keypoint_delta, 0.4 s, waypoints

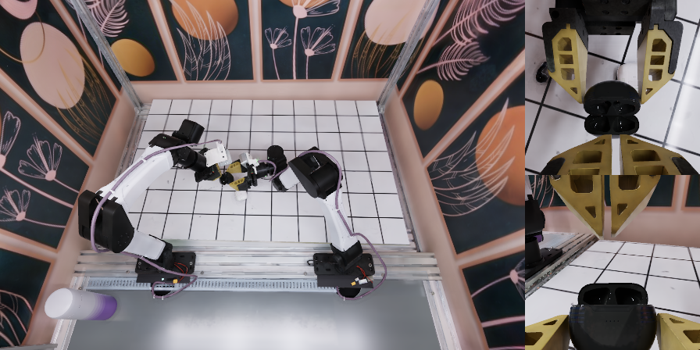R -135 843 469, -96 0 -27, -27 2 96, 50. L -171 788 457, 47 87 12, 27 -2 -96, 0. Camera 947, -2 87 49, 100 2 0

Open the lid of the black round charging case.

R587476466487549543509549522
